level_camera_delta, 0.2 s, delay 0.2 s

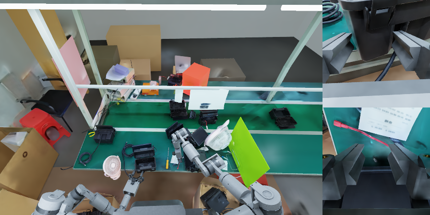R 163 1331 646, 21 98 1, -1 0 100, 32. L -190 1357 547, 23 32 92, 97 0 -25, 54. Camera 1389, 0 73 69, 100 0 0

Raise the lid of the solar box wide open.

R508508497500500500490 L500500500500500500492
